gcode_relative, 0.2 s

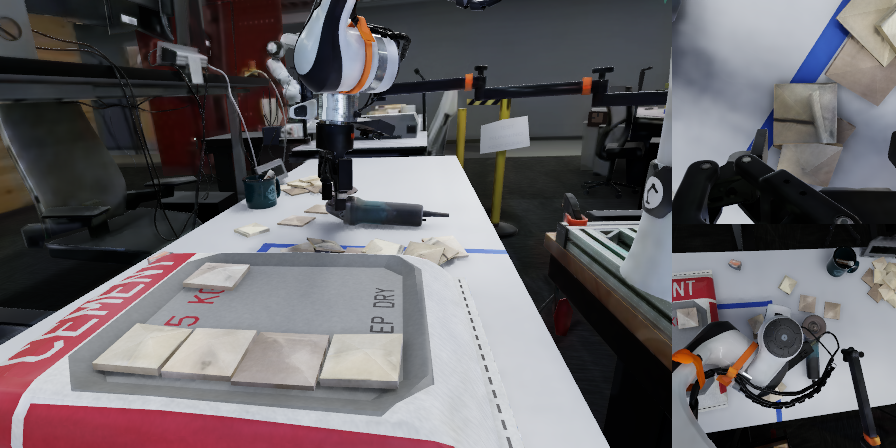R 491 -258 99, 8 4 -100, -50 87 0, 89. Camera 307 488 310, 22 -92 -31, -97 -22 -6

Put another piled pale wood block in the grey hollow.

G91 G1 X0.2 Y-0.8 Z-0.6 A0.2 B0.1 C-0.1 S88.6
